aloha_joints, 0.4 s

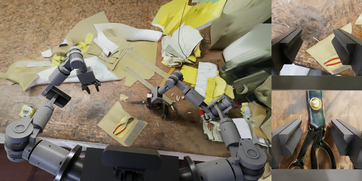R joints 153 -76 -138 -64 66 84 -37, 451 -76 14, -1 31 -95, 100 1 0, 44. L joints 32 75 -65 -92 -64 128 -90, 424 300 195, -15 -10 -98, 39 -92 3, 46. Camera -42 -5 1257, 42 2 -91, 10 -100 2
[0.551, 1.310, -1.140, -1.597, -1.124, 2.242, -1.579, 0.62, 2.675, -1.327, -2.417, -1.111, 1.155, 1.472, -0.647, 0.59]

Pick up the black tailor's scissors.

[0.548, 1.307, -1.141, -1.595, -1.125, 2.242, -1.571, 0.60, 2.656, -1.338, -2.374, -1.109, 1.121, 1.488, -0.664, 0.17]
